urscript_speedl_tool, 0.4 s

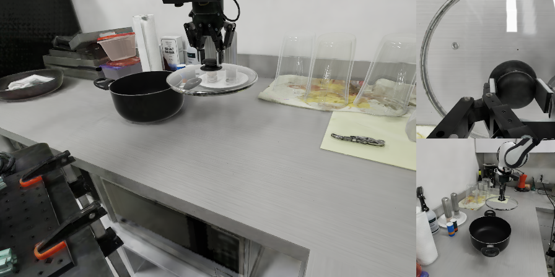R -3 163 633, -1 100 0, -87 -1 49, 47. Camera 356, -3 54 84, 100 6 0

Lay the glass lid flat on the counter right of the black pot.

speedl(in_tool([0.000, -0.110, 0.033, 0.00, 0.00, 0.00]), a=5)
rq_move(235)
